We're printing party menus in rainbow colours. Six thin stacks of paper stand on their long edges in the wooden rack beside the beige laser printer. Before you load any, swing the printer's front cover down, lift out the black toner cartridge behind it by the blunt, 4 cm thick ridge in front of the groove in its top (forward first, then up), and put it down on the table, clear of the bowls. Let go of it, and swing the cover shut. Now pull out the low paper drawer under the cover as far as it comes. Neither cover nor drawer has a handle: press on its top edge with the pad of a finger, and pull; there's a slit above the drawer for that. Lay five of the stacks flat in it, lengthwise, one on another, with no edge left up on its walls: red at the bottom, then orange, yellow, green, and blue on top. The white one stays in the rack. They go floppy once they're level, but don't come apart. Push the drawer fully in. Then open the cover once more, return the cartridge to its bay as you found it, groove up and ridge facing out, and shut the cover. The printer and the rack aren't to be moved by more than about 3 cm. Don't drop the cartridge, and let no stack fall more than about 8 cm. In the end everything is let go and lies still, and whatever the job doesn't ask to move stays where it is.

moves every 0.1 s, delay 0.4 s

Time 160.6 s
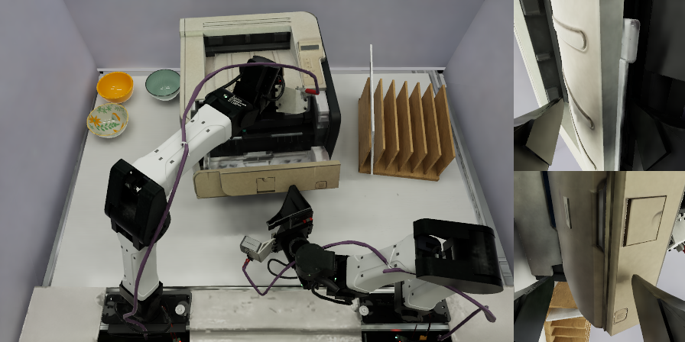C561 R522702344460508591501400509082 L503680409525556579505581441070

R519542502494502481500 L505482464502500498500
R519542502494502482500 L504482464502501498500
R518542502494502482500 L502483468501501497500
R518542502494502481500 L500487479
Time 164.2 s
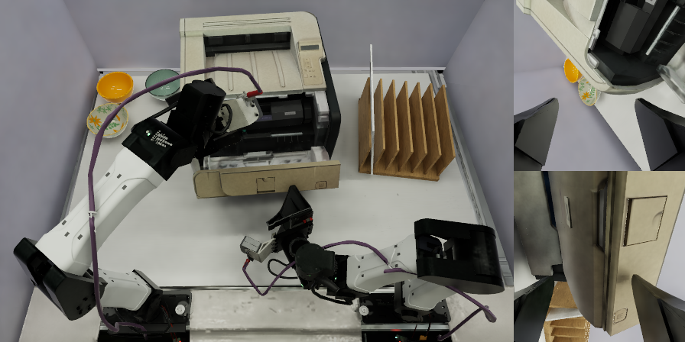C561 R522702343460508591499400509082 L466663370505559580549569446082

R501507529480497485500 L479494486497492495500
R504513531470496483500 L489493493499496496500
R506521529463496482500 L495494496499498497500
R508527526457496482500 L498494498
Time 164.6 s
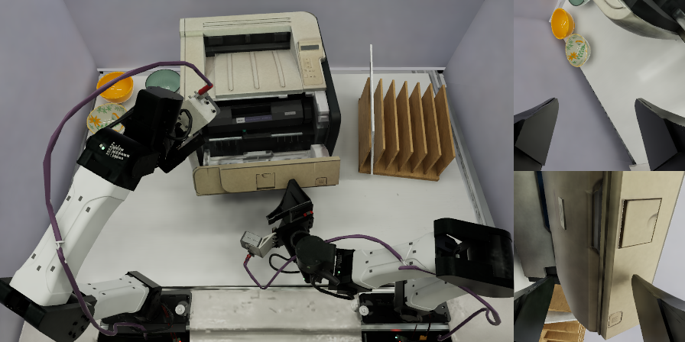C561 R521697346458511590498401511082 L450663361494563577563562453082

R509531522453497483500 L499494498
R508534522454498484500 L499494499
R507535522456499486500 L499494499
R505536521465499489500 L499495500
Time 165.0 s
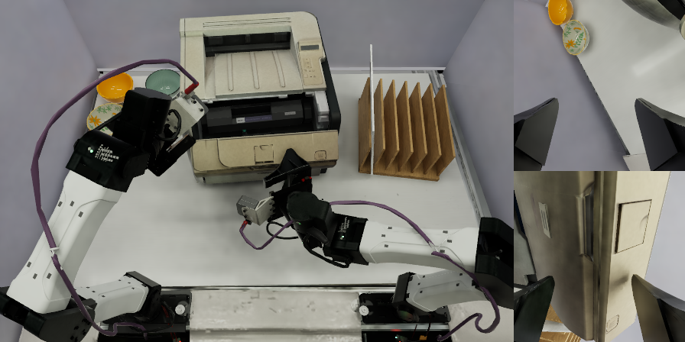C561 R520686359458526587497404527082 L447663359491565576566560456082

R503534522473499492500 L499498500
R504537517481499492500
R505539516486500491500 L501502501
R506539514489500491500
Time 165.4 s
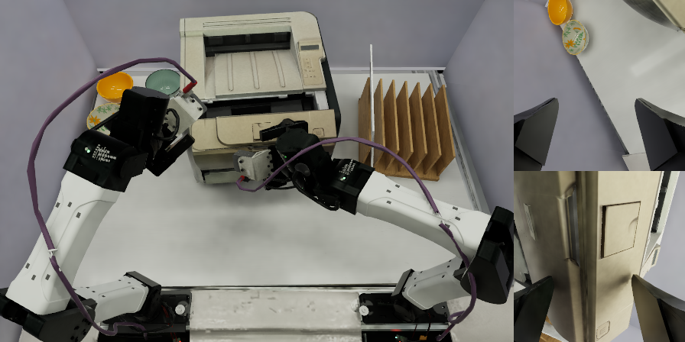C561 R518680373460555573494419558082 L446661358492565576567559456082

R507540514491501491500
R508538515492501491500
R509537516493502491500
R509536517494502492500
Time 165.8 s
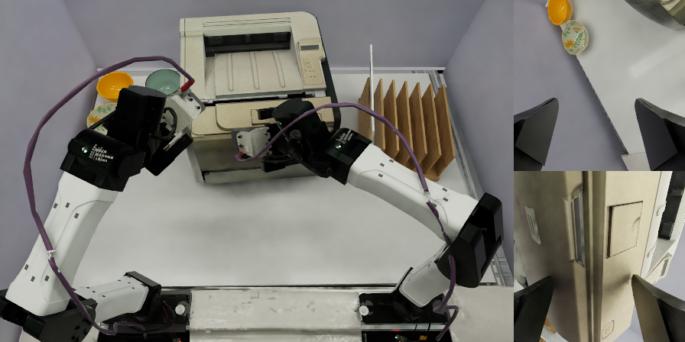C561 R518680378459560569495424564082 L446661358493565575568559456082

R509535518495503492500
R509532515495502493500
R508530514495502493500
R506525514496501494500
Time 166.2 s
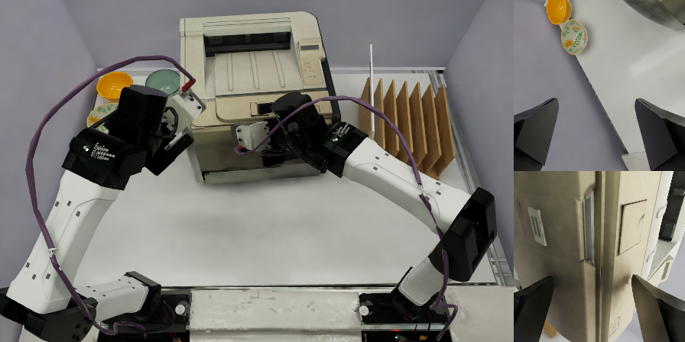C561 R518681382460561568495424565081 L447661358493566575568559456082

R504519514497501495500
R501512512498500496500
R499504510498499497500
R499498505498499498500
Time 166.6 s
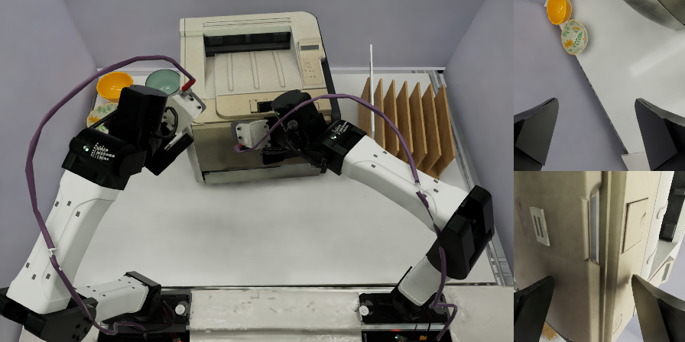C561 R518681383460561568495424565082 L447661358493565575568559456082

R500492500497499498500
R502485492499500499500
R505483485500501498500
R507485473502502497500
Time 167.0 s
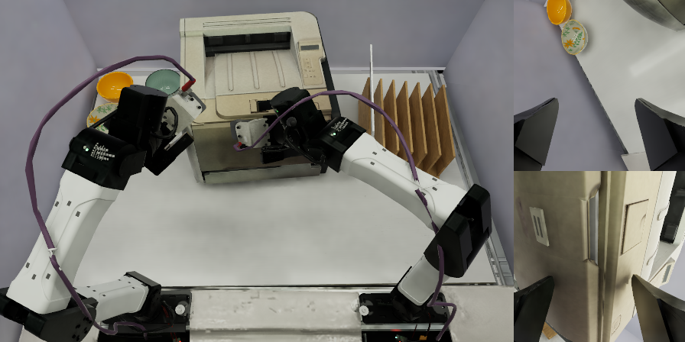C561 R517681383460563567494426567082 L447661358493565575568559456082

R510481465504502497500
R508469459508501499500
R511467460509501498500
R510479469506501497500
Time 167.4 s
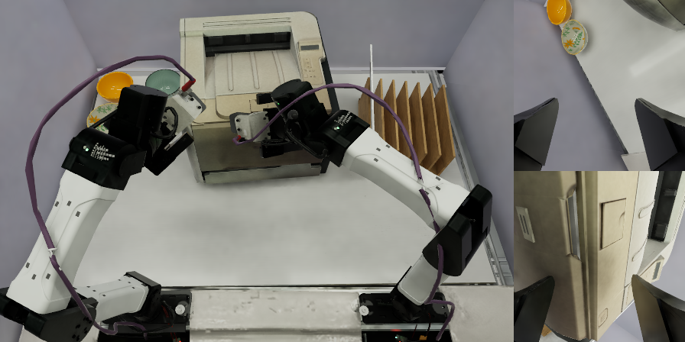C561 R518676382461562568494425566081 L447661358493565575568559456082

R507491478503501496500
R506504488500501496500
R505509493499501496500
R505509495499501496500
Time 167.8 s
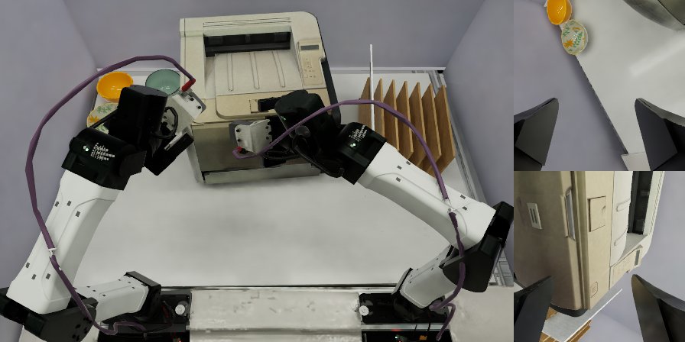C561 R517663372457553573496419558081 L447661358493565575568559456082

R505509495499501496500
R505509495498501496500
R504510495498501497500
R504509496498500497500
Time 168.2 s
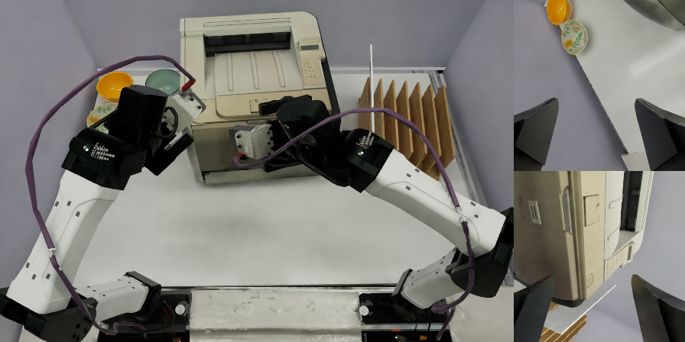C561 R517660369457552574496417555081 L447661358493565575568559456082

R503507497
R502503498
hold
hold
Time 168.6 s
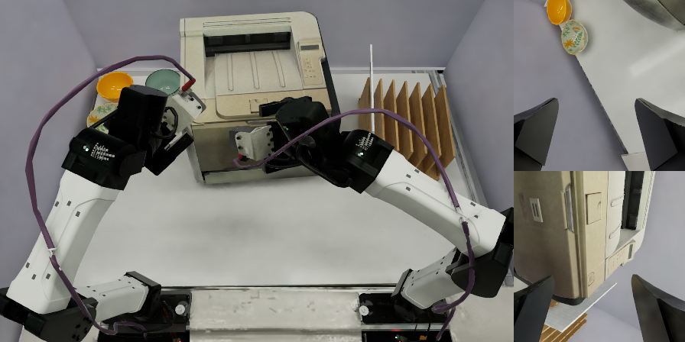C561 R518662368459553574495417556081 L447661358493565575568559456082

hold
hold
hold
hold
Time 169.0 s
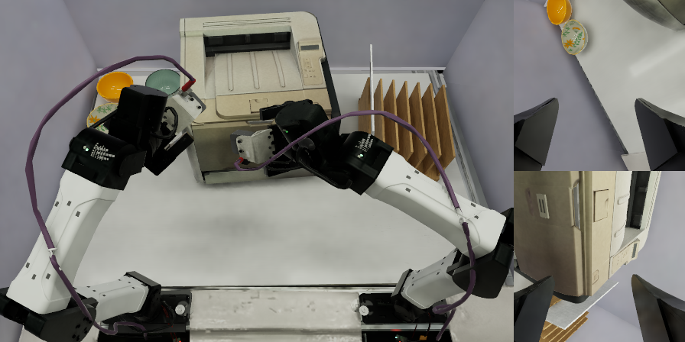C561 R519663367459554574494418557081 L447661358493565575568559456082

hold
hold
hold
hold
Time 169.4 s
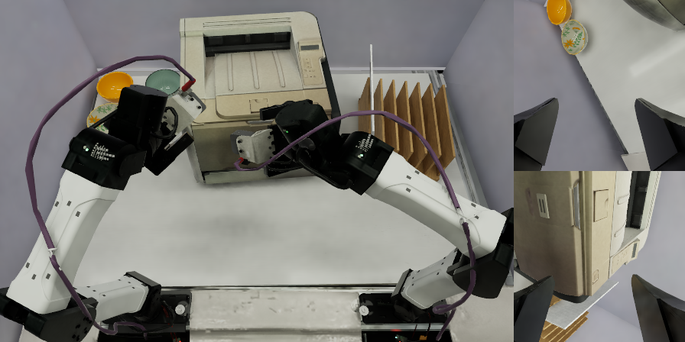C561 R519663367459554574494418557081 L447661358493565575568559456082

hold
hold
hold
hold
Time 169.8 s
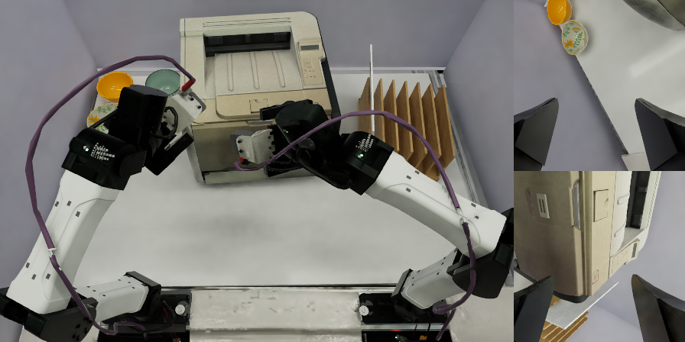C561 R519663367459554574494418557081 L447661358493565575568559456082

done
